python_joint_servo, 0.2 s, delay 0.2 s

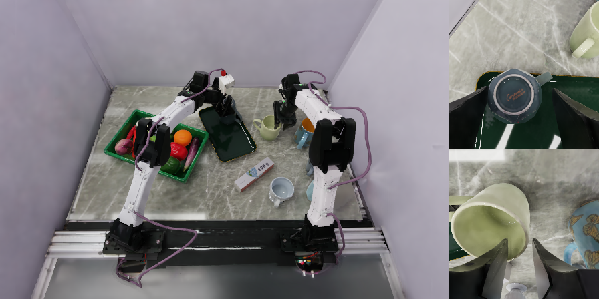R joints 6 125 106 -54 -1 7, 461 -257 86, 29 4 -96, -1 -100 -5, 36. L joints -24 148 130 -16 39 20, 568 -36 109, 35 -84 -42, -91 -41 5, 88. Camera -124 9 863, 51 -2 -86, -1 -100 2
right.servo_j([0.102, 2.188, 1.854, -0.946, -0.012, 0.123])
right.gripper.move(0.036)
left.servo_j([-0.416, 2.584, 2.269, -0.275, 0.681, 0.347])
left.gripper.move(0.088)

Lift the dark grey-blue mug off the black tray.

right.servo_j([0.102, 2.184, 1.974, -0.990, 0.045, 0.102])
left.servo_j([-0.413, 2.584, 2.211, -0.200, 0.678, 0.361])
